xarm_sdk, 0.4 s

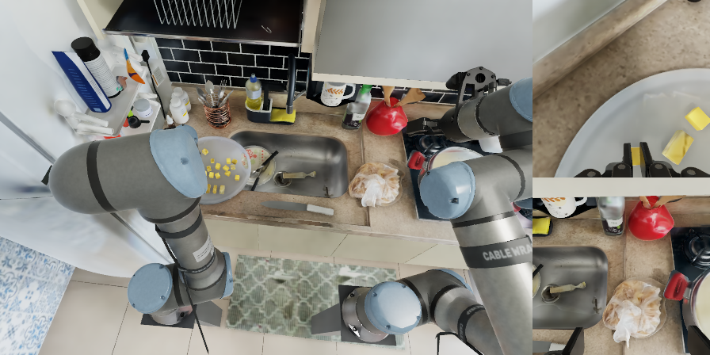R 377 -363 431, 50 1 -87, -1 -100 -2, 88. L 484 375 40, 26 30 -92, 76 -66 0, 11. Camera -99 10 970, 51 3 -86, 7 -100 1
right.set_servo_cartesian([376.7, -363.3, 431.0, -179.0, -30.1, -1.2])
right.set_gripper_position(849)
left.set_servo_cartesian([484.2, 374.9, 40.3, 180.0, -23.8, 49.1])
left.set_gripper_position(108)

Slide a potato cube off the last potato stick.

right.set_gripper_position(850)
left.set_servo_cartesian([473.1, 380.3, 30.4, 180.0, -23.7, 49.0])
left.set_gripper_position(1)
